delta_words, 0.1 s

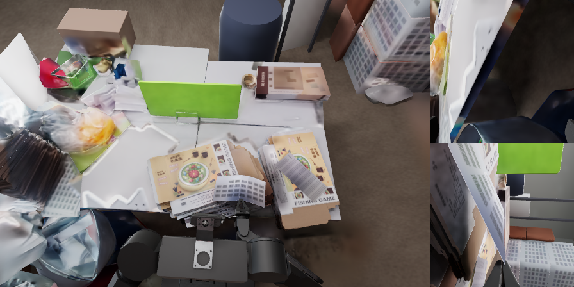R 137 1230 403, 1 16 99, 2 -99 16, 1. L -385 1358 224, -13 41 90, 40 85 -33, 98. Camera 1410, 1 86 51, 100 -1 0

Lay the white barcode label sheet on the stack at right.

R right 1 up 2 near 2 tipaway 0 close 1 L near 2 tipnear 1 open 1
